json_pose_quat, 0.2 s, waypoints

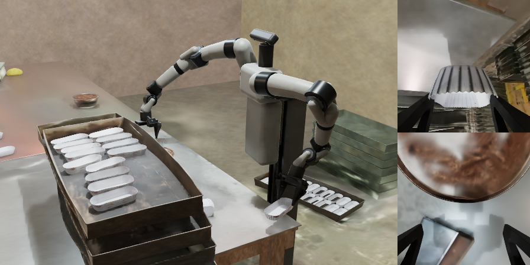R 390 -442 111, -2 14 -99, 99 11 0, 86. L 43 325 88, 52 32 -79, -52 85 0, 59. Camera 858 1644 914, -31 -89 -34, -94 33 0
{"right": {"position": [0.390, -0.442, 0.111], "rotation": [0.053, -0.666, -0.742, -0.048], "gripper": 0.086}, "left": {"position": [0.043, 0.325, 0.088], "rotation": [0.311, -0.256, 0.911, 0.087], "gripper": 0.059}}

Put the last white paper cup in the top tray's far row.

{"right": {"rotation": [0.052, -0.662, -0.746, -0.046], "gripper": 0.087}, "left": {"position": [0.049, 0.328, 0.100], "rotation": [0.315, -0.251, 0.912, 0.083], "gripper": 0.058}}
